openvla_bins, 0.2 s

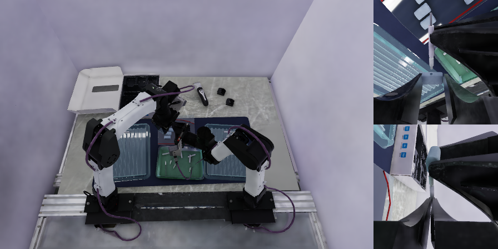R -67 0 963, -90 -33 27, -3 -57 -82, 4. L -106 18 935, 9 38 92, 80 52 -30, 31. Camera 965, 3 -52 -86

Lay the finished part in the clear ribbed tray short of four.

128 128 128 128 128 128 0 128 128 128 128 128 128 0
